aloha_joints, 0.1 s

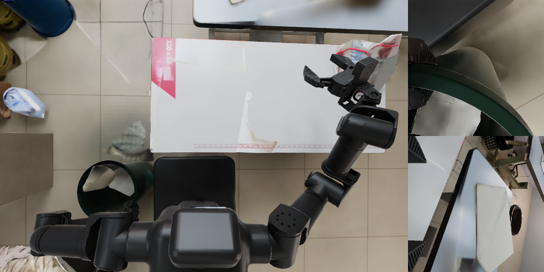R joints -25 -49 -15 -106 -17 72 51, 584 -442 1001, 73 32 -60, 40 -92 0, 108. L joints 18 71 -81 -112 -123 -12 -53, -109 367 523, 10 13 -99, 51 84 16, 23. Camera 296 21 1754, 0 -6 -100, 1 -100 6
[0.320, 1.244, -1.414, -1.952, -2.145, -0.201, -0.920, 0.22, -0.432, -0.850, -0.255, -1.851, -0.298, 1.264, 0.893, 1.00]

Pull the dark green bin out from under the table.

[0.336, 1.191, -1.421, -1.921, -2.157, -0.201, -0.978, 0.00, -0.432, -0.850, -0.255, -1.851, -0.298, 1.264, 0.893, 1.00]
